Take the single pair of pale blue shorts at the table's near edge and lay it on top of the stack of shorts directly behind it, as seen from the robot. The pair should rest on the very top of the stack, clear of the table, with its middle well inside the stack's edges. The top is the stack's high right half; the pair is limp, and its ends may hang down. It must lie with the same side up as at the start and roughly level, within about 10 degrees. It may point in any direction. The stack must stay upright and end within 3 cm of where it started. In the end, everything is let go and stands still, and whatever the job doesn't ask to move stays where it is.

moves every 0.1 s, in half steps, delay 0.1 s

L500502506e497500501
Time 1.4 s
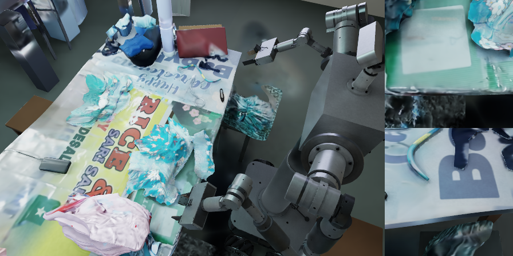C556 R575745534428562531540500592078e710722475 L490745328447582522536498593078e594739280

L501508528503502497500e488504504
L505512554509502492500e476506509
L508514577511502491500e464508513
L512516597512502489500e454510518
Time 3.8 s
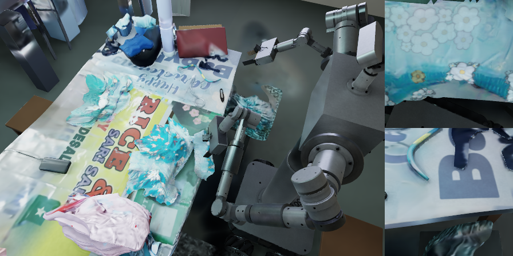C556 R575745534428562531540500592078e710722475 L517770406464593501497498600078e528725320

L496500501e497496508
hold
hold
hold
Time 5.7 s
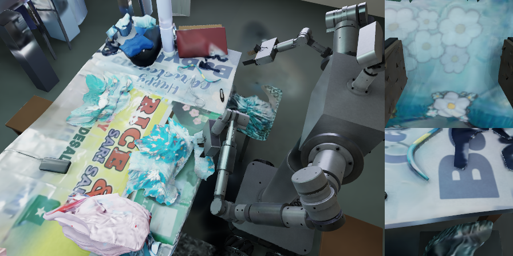C556 R575745534428562531540500592078e710722475 L513782408471596499494499600049e527725320

L500514500
L500514500
L500508500501500498460
L500500500501500498460
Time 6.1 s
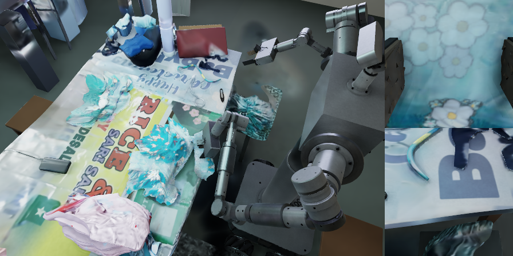C556 R575745534428562531540500592078e710722475 L513785408471596499494499600040e528725320

L498500499500500500470
L500500500500500500470
L500500500500500500470
L500490500
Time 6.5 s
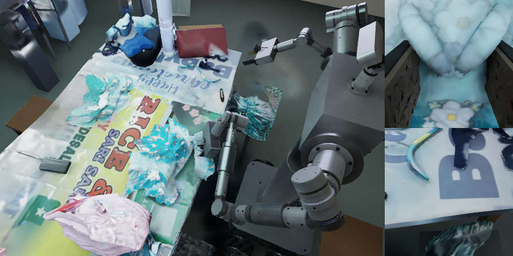C556 R575745534428562531540500592078e710722475 L514785408471596499494499600031e528725320

L502480501
L502474501
L502472501
L502478501
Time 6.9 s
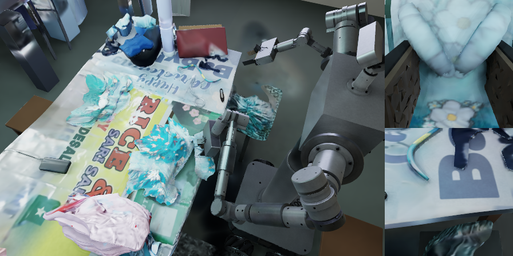C556 R575745534428562531540500592078e710722475 L514782408471596499494500600031e528725320

L502490501
hold
hold
hold
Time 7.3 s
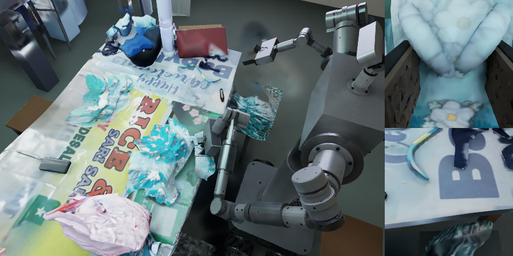C556 R575745534428562531540500592078e710722475 L514780408471596499494500600031e527724321

L497472501e490492505
L492398499501506496490e463468515
L491314495503516492490e438440528
L494260481503524497490e424418538
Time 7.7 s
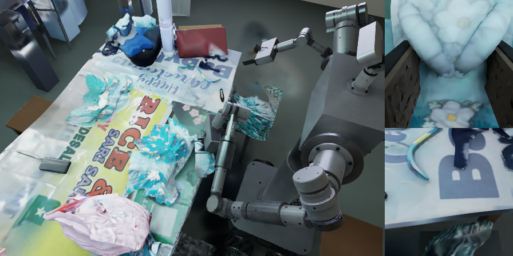C556 R575745534428562531540500592078e710722475 L514759407475597500500500600031e520717324

L501260460501530503490e428410539
L505298449500532506490e442418533
L502368463501522509490e463444521
L500448487503508505490e486476510
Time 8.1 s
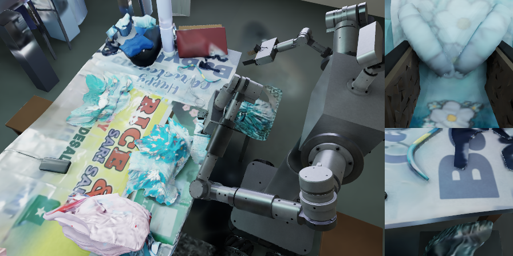C556 R575745534428562531540500592078e710722475 L514720399473596506519499598031e509704329

L500490500
hold
hold
hold
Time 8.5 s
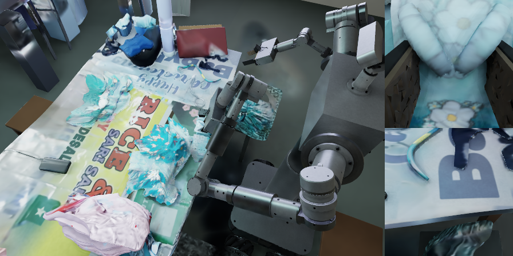C556 R575745534428562531540500592078e710722475 L514716398472596507521499598031e507701330

hold
hold
hold
hold
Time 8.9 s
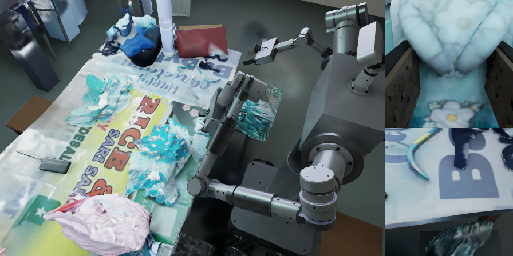C556 R575745534428562531540500592078e710722475 L514716398472596507521499598031e507701330

L492502504498502499490e495492496
L472508514496510501490e479474482
L446514524496520501490e459450465
L421514528496522501490e448432449
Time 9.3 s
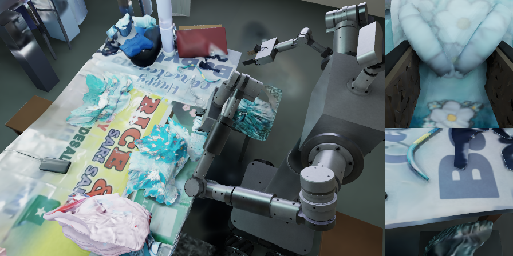C556 R575745534428562531540500592078e710722475 L509718401473596507529501596031e503695326

L401512524498522499490e448420442
L390504520503520499490e454416436
L389496511504514501490e465422442
L402488503504508501490e474434451
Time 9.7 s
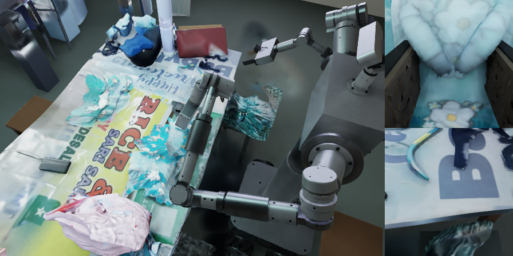C556 R575745534428562531540500592078e710722475 L490720405475596511543500590031e495682316

L441490501504504501490e487460470
L475494498e496484488
hold
hold
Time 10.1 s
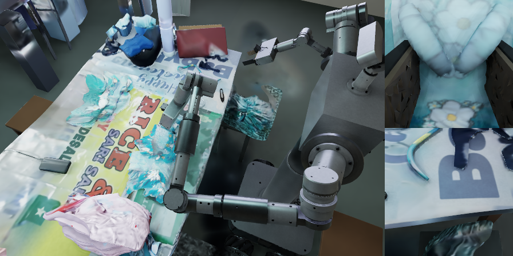C556 R575745534428562531540500592078e710722475 L479718405474596514545499589031e492674310

hold
hold
hold
L497546501e504520493
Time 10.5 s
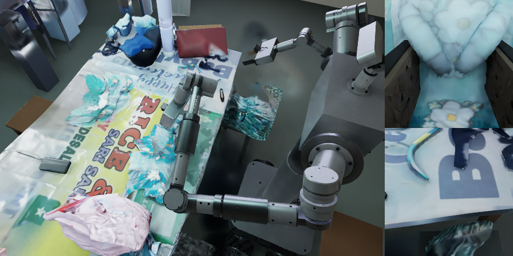C556 R575745534428562531540500592078e710722475 L479718405474596514545499589031e492675309

L497628501e517558480
L503644497e520566477
L506578494e511534487
L503518499
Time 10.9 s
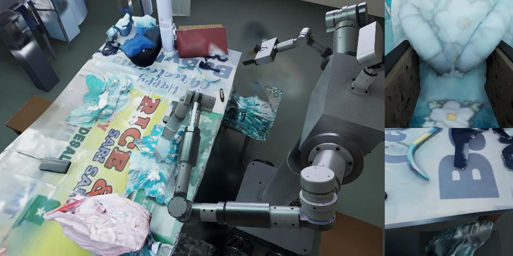C556 R575745534428562531540500592078e710722475 L479740405475596513546500589031e494683307

hold
hold
hold
hold
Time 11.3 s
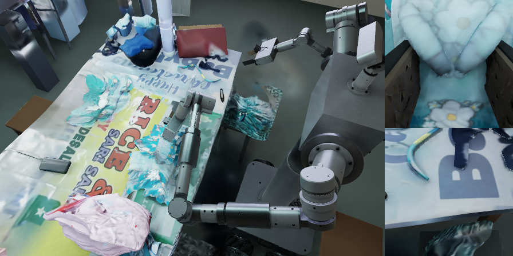C556 R575745534428562531540500592078e710722475 L479740405474596513546500589031e494684306

L500512500
L500522500
L500524500
L500522500
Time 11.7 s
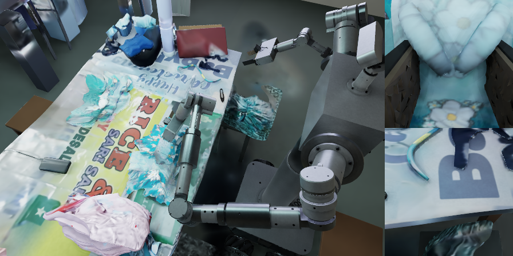C556 R575745534428562531540500592078e710722475 L479742406474596514546499589031e495685306

L501520498
L501516498
L500514500
L500512500
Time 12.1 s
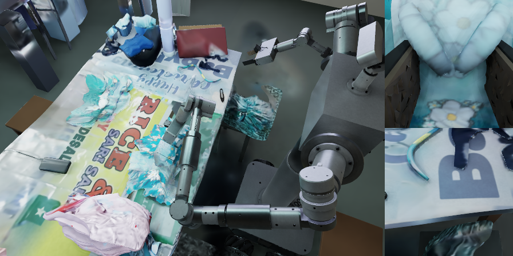C556 R575745534428562531540500592078e710722475 L479746406474596514546499589031e495686306

L500512500
L500506500501500498517
L500502500501500498517
L500500500500500500511
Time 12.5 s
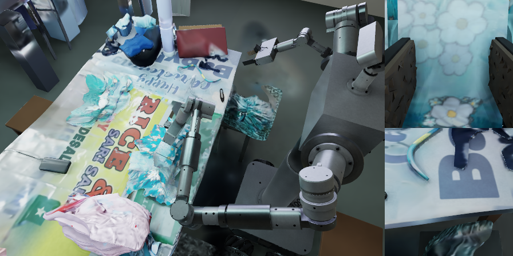C556 R575745534428562531540500592078e710722475 L479748406475596514546499589048e496687305

hold
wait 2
L500490500
L500480500
L501476498
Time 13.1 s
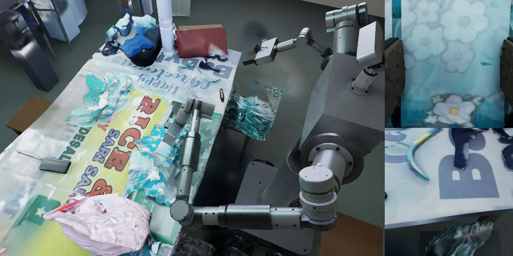C556 R575745534428562531540500592078e710722475 L479747405475596514546499589048e496687305

L500472500
L500478500
L499490502
hold
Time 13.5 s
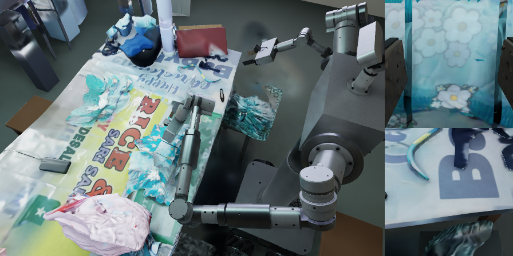C556 R575745534428562531540500592078e710722475 L479743405475596514546499589048e495685306

hold
hold
L515472499502502507500e504510501
L543408491508504520500e513532504
L554360478515502530500e521548507
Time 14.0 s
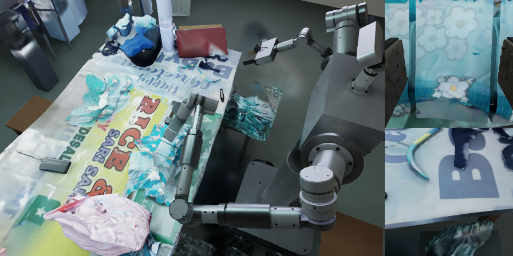C556 R575745534428562531540500592078e710722475 L481736405470594515547500588048e495687306

L536382474515496524500e519540506
L512450483508496509500e509518503
L501492496
hold
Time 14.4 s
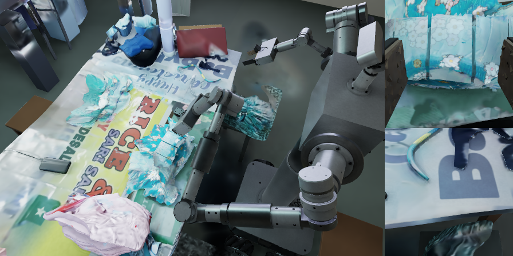C556 R575745534428562531540500592078e710722475 L487718401458588522546499589048e498693307

hold
hold
hold
hold
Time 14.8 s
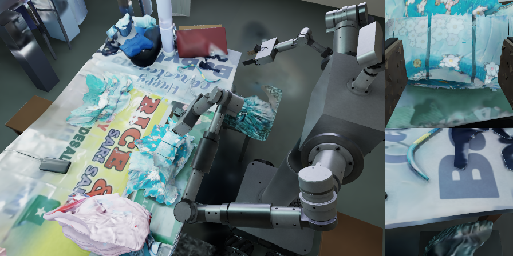C556 R575745534428562531540500592078e710722475 L487718401458588522546499589048e498693307

hold
hold
hold
hold
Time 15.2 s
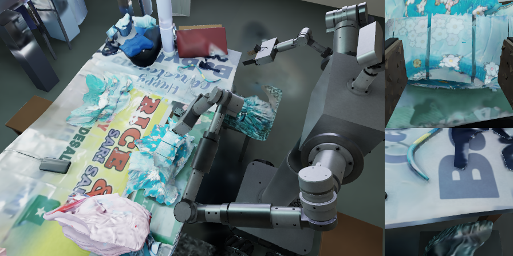C556 R575745534428562531540500592078e710722475 L487718401458588522546499589048e498693307

hold
hold
hold
hold
